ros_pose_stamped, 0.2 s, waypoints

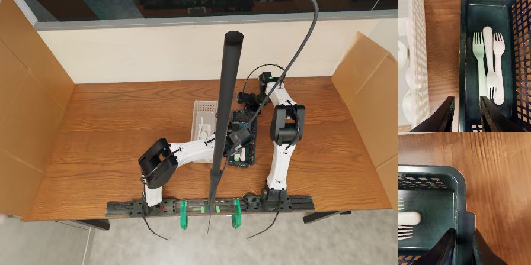R 450 -202 93, 12 40 -91, 98 -21 3, 17. L 247 -99 132, 55 -17 -82, -21 -98 6, 27. Camera -199 46 985, 51 -1 -86, -3 -100 -1
right_pose: {position: {x: 0.4496, y: -0.2024, z: 0.0932}, orientation: {x: -0.758, y: -0.616, z: -0.176, w: 0.123}}
right_gripper: {position: 0.0168}
left_pose: {position: {x: 0.2468, y: -0.0992, z: 0.1321}, orientation: {x: 0.949, y: -0.094, z: 0.294, w: 0.060}}
left_gripper: {position: 0.0268}

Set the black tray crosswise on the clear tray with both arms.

right_pose: {position: {x: 0.4496, y: -0.2023, z: 0.0932}, orientation: {x: -0.759, y: -0.615, z: -0.176, w: 0.123}}
right_gripper: {position: 0.0117}
left_pose: {position: {x: 0.2474, y: -0.0980, z: 0.1050}, orientation: {x: 0.950, y: -0.095, z: 0.292, w: 0.056}}
left_gripper: {position: 0.0319}
